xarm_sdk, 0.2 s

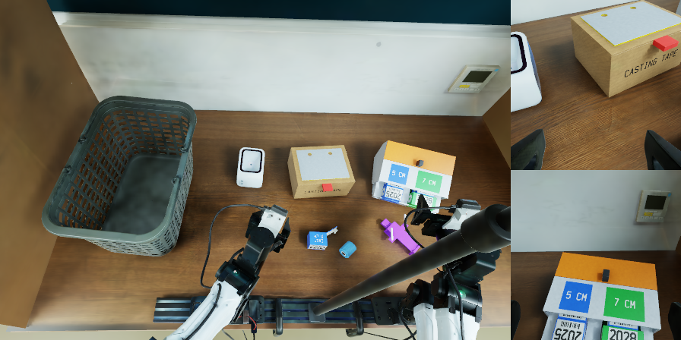R 235 -306 244, 98 -18 -8, -17 -98 9, 100. L 235 120 132, 85 -39 -36, -42 -91 -1, 68. Camera -119 211 940, 54 -3 -84, 0 -100 4
right.set_servo_cartesian([234.6, -306.2, 244.3, 133.7, -83.2, 36.4])
right.set_gripper_position(850)
left.set_servo_cartesian([234.6, 120.1, 132.5, -178.5, -68.8, -26.4])
left.set_gripper_position(578)

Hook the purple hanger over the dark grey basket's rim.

right.set_servo_cartesian([231.4, -313.7, 259.1, 127.8, -83.9, 40.2])
left.set_servo_cartesian([238.2, 77.9, 140.9, -186.1, -67.6, -25.7])
left.set_gripper_position(484)
